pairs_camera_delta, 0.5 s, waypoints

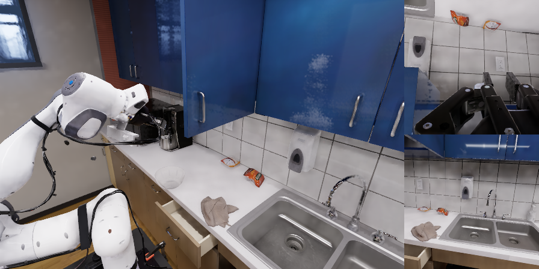R -146 -31 795, 49 27 83, -81 -21 55, 24. Camera 1048, 0 -93 -38

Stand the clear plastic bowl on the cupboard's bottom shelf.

position x=+32 y=+52 z=+198 rotation rx=+6.5 ry=+20.4 rz=+3.1 grip=+1
